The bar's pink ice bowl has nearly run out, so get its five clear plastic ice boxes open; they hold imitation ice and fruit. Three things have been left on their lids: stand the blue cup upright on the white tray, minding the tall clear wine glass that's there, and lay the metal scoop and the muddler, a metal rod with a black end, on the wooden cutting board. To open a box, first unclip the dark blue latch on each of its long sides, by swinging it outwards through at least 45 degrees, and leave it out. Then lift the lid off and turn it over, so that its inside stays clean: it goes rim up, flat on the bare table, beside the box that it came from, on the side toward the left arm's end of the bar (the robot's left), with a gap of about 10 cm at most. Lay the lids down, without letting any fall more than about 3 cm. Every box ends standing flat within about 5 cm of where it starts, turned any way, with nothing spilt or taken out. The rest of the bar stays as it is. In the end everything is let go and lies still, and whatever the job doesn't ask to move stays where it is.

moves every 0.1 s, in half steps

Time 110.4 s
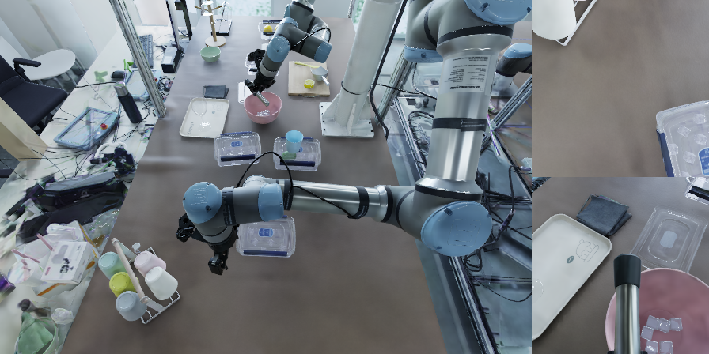C553 R488699517471589536587508549023 L472693323506600503528496596087

R625612732500542498490
R605586690500534498490
R623580724500540498490
R637566749502544498490
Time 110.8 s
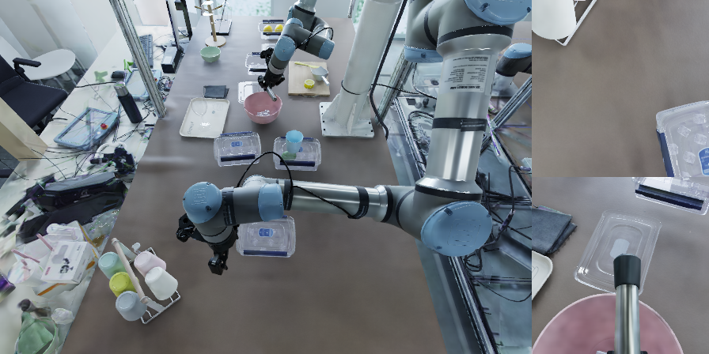C553 R503713545479589540594508533023 L472693323506600503528496596087

R612548701502536498490
R629536728502540500490
R639518743504544500490
R613510693504534500490
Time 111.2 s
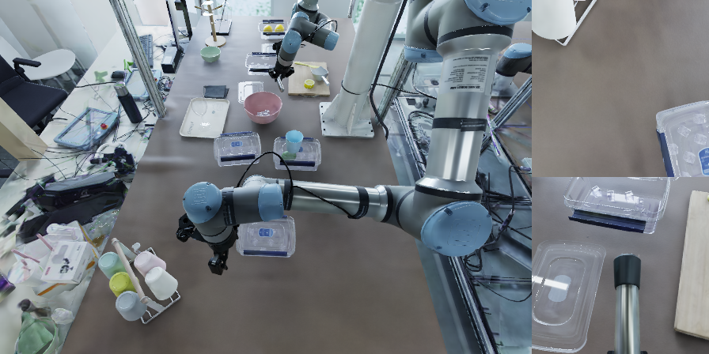C553 R517718572487589544598507516023 L472693323506600503528496596087

R623494710504538502490
R625478712506538501490
R630464719506540501490
R603468672506530501490
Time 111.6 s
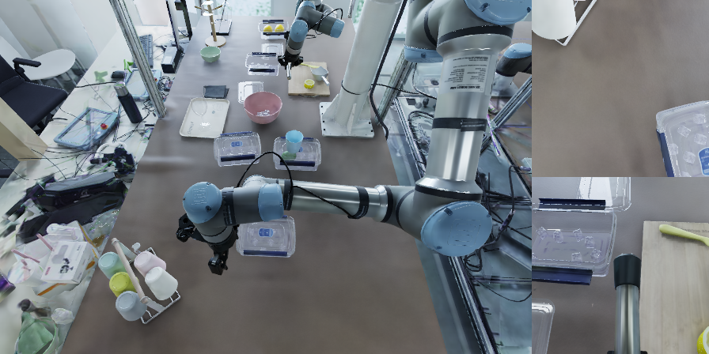C553 R530717594493588547600507502023 L472693323506600503528496596087

R598460661506528501490
R587456639506526501490
R577456622504522502490
R561464596504518502490
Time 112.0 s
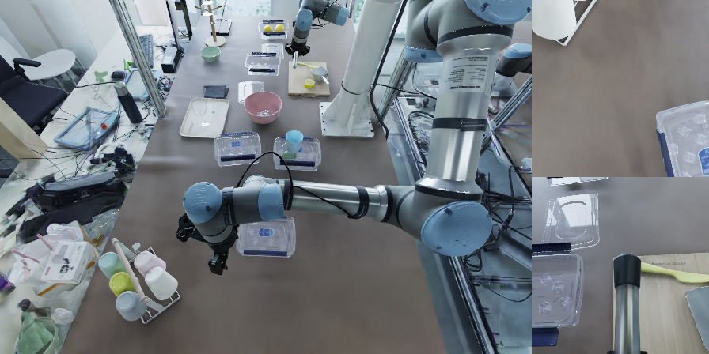C553 R541712614498587550599508490023 L472693323506600503528496596087

R543474566502512500490
R526484539502506500490
R516492520
R509496509
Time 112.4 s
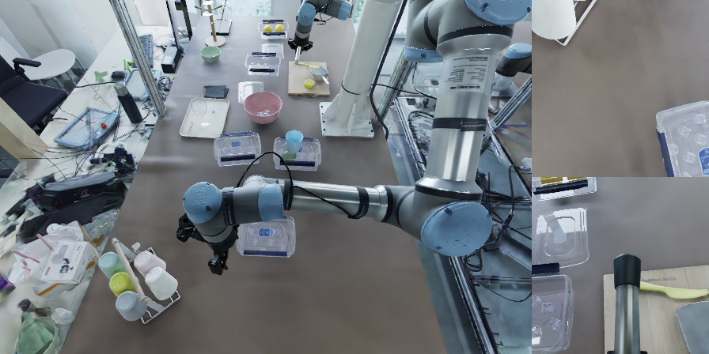C553 R546709621500586551598509485023 L472693323506600503528496596087

R507498505
R504498502
hold
hold
